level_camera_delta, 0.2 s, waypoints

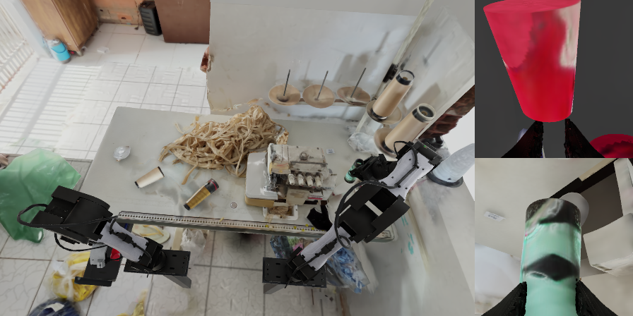R 427 762 427, -36 82 45, -75 3 -66, 28. L -430 1001 247, 13 98 14, -99 13 5, 18. Camera 926, 2 85 52, 100 -3 0

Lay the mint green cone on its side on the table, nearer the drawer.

R495504494496500504472 L497489499500501502501
